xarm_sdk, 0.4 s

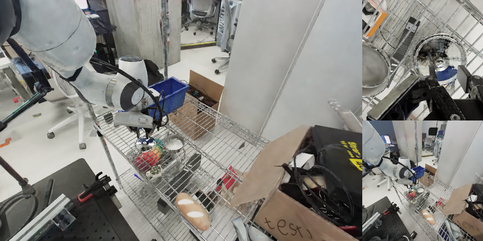R 565 244 57, 0 0 -100, -69 73 0, 36. Camera 318 -260 636, 51 54 -67, 75 -66 3
arm.set_servo_cartesian([564.6, 244.0, 56.8, 179.8, 0.0, -136.7])
arm.set_gripper_position(347)

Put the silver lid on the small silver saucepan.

arm.set_servo_cartesian([567.3, 243.5, 49.1, 180.0, 0.0, -136.3])
arm.set_gripper_position(357)
